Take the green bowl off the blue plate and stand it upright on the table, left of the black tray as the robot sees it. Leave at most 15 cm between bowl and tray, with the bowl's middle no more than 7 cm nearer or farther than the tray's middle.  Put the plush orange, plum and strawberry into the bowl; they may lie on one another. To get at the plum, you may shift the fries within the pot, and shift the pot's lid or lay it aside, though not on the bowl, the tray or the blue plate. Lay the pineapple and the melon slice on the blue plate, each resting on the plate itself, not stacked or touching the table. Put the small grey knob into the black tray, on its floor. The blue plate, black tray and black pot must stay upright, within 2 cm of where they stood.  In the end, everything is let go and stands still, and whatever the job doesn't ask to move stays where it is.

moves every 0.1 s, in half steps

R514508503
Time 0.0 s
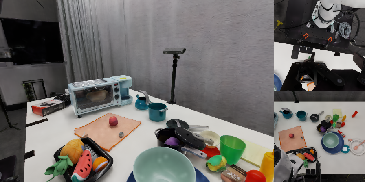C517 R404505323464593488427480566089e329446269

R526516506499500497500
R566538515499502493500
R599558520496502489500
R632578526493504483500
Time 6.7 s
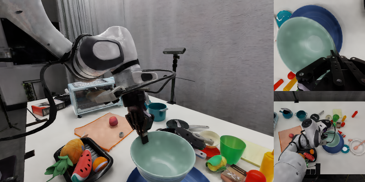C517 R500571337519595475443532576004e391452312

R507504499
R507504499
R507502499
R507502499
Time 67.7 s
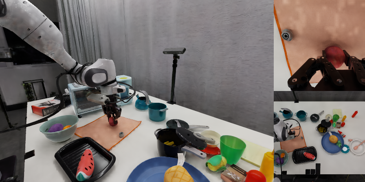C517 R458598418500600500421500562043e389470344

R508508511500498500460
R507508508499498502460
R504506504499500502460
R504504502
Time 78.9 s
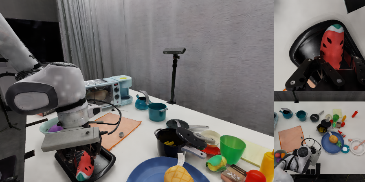C517 R447597342499600501402500478050e377445310

R511504501498496499460
R511506501498496499460
R511506501498496499460
R509506500498498499460
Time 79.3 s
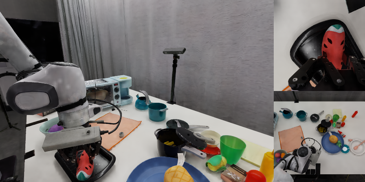C517 R448597342500600501403500477040e377445311

R507506499498498499460
R505506498
R504504497
R503502499
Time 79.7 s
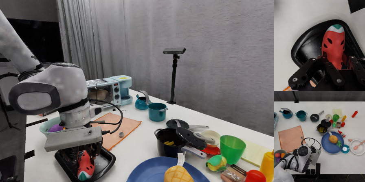C517 R448597342500600500403500477040e378446311

hold
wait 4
R495484497499502502490
R487468494
R504436488496506503490
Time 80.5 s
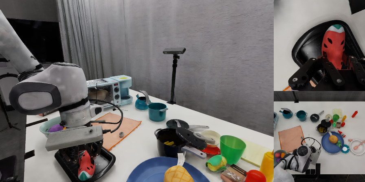C517 R449597342500600499403500475040e378446311

R518408482498510504490
R557400466502516505490
R588406452505518507490
R614430436505518507490
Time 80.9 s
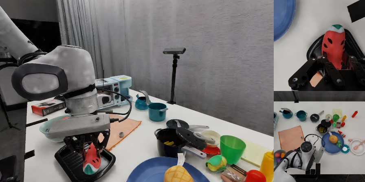C517 R459585336500600499402500481040e376444305

R628452427504516506490
R636478429504514506490
R641498432502512505490
R646520441504510506490
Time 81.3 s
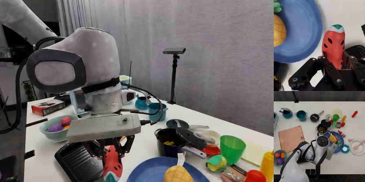C517 R479580323500600500401500489040e383447306

R648536446504508506490
R635558458504506502490
R622574469504502497490
R580576491
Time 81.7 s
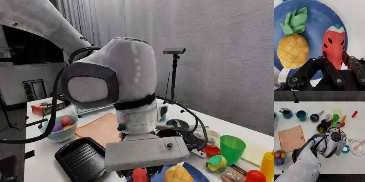C517 R497587314501600500400501492040e398456312

R551568505
R529550514
R515532519
R504508515503502499490
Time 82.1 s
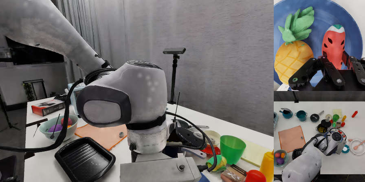C517 R501597313500600499400500491040e405462315

R496492512502502501490
R495490511
R493492510
R493492510502502501523
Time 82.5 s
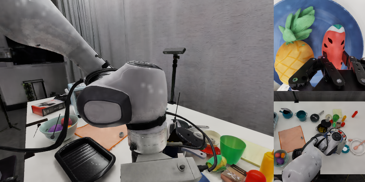C517 R501597313500600499400500491040e405462315

R493492510502502501523
R493492510502502501523
R493492510502502501517
R493492510502502501507
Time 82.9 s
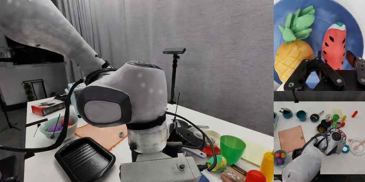C517 R501597313500600499400500491063e405462315

R494492508
R496492504
R495492502
R496492500
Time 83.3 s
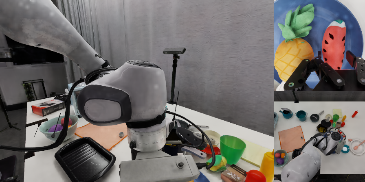C517 R501596314500600499400500492063e404462316

R496494500
R496496500
R497498501
hold
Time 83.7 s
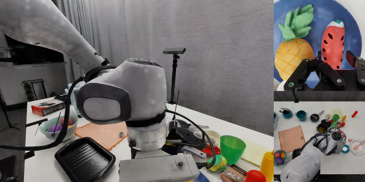C517 R501595314500600500400500492063e404462315

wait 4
R500486500
R500472500
R496442513500508500500
R489418526500512500500
